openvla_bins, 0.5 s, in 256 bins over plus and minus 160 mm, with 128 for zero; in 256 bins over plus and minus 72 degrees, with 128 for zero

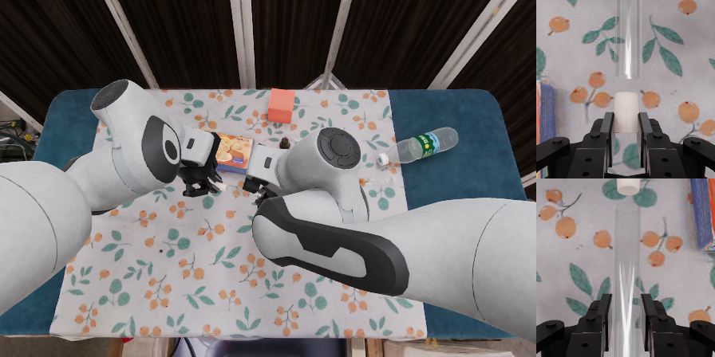R -12 41 755, -35 26 90, 25 -90 36, 19. L -128 12 767, 35 43 83, -25 90 -36, 15. Camera 852, 0 -36 -93

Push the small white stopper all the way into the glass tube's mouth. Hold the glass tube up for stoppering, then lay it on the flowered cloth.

128 128 128 128 128 128 1 130 129 128 128 128 128 1
